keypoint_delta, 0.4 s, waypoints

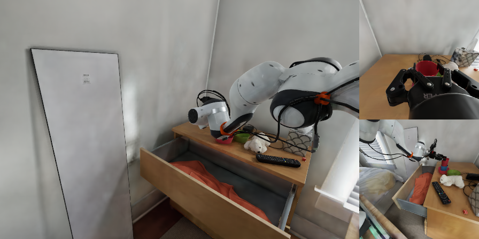R 311 353 1000, 67 24 70, 72 -3 -69, 72. Camera 507, 3 36 93, 100 -7 0

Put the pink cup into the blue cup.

R506548507528496473470501527
